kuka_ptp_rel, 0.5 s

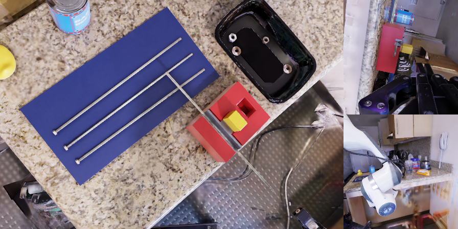R joints -46 3 -26 -152 69 79 -79, 326 -168 93, 74 67 -2, -13 16 98, 6. Camera 455 200 708, 10 -19 -98, -2 -98 19

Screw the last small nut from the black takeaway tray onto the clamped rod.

PTP_REL {A1 0.20, A2 -0.45, A3 0.05, A4 -0.15, A5 0.14, A6 0.44, A7 0.31}
GRIP(0.0)
